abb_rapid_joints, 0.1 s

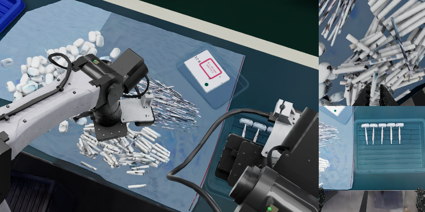R joints -14 77 100 -85 -6 -12, 273 -228 312, 48 -1 -88, -1 -100 1, 94. L joints -18 104 77 -64 0 37, 308 82 70, -2 1 -100, -82 -57 1, 13. Camera 66 -131 890, 38 15 -91, 37 -93 0
T_ROB_R: MoveAbsJ [-14.4,77.0,99.9,-84.7,-5.8,-12.3], vmax, fine, tool0;
T_ROB_R: g_MoveTo 93.9;
T_ROB_L: MoveAbsJ [-17.9,103.9,76.5,-63.6,-0.3,36.8], vmax, fine, tool0;
T_ROB_L: g_MoveTo 12.8;

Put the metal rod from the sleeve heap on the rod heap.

T_ROB_R: g_MoveTo 94.0;
T_ROB_L: MoveAbsJ [-21.3,104.0,81.7,-68.6,0.1,21.4], vmax, fine, tool0;
T_ROB_L: g_MoveTo 12.3;
